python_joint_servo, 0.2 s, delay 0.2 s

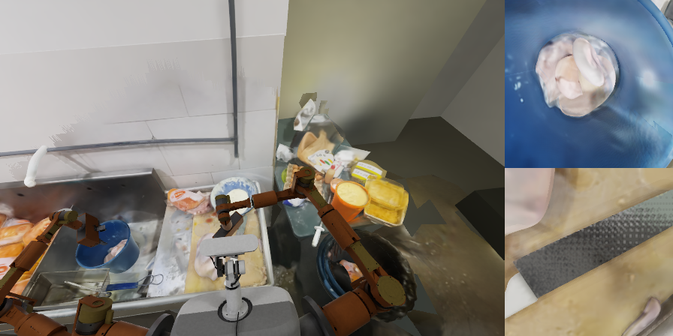R joints 50 91 -2 -78 83 90 53, 378 39 164, 17 0 -99, 69 -71 12, 83. L joints 8 9 -53 -76 -90 81 58, 484 747 91, 8 -14 -99, -92 -40 -2, 84. Camera -60 -57 1151, 66 -4 -75, -10 -99 -3
right.servo_j([0.866, 1.587, -0.039, -1.364, 1.448, 1.567, 0.919])
right.gripper.move(0.083)
left.servo_j([0.137, 0.154, -0.924, -1.332, -1.572, 1.406, 1.010])
left.gripper.move(0.084)

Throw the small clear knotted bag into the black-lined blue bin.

right.servo_j([0.845, 1.609, -0.016, -1.313, 1.399, 1.542, 0.908])
right.gripper.move(0.084)
